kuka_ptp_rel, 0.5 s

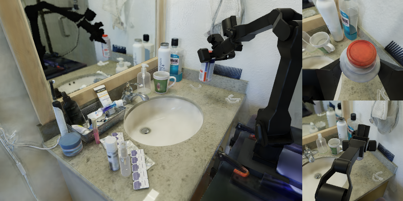R joints -49 97 72 -17 -13 -11, 339 -334 211, 64 -41 -65, -54 -84 -1, 53. Camera 63 551 496, 50 -71 -51, -82 -57 0

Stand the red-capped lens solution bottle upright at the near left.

PTP_REL {A1 10.20, A2 -2.95, A3 -4.95, A4 2.17, A5 1.53, A6 1.05}
GRIP(42.9)
